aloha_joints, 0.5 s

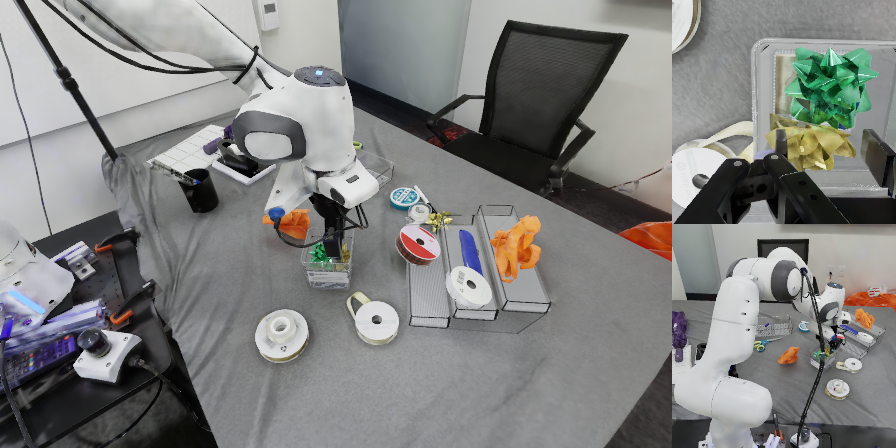R joints -13 35 -18 -108 17 140 -1, 548 -322 95, 0 1 -100, 67 74 1, 57. Camera 301 -730 599, 38 63 -68, 81 -58 -8
[-0.232, 0.608, -0.317, -1.877, 0.291, 2.449, -0.010, 0.65]

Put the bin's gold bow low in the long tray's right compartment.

[-0.238, 0.631, -0.310, -1.853, 0.294, 2.452, -0.009, 0.65]
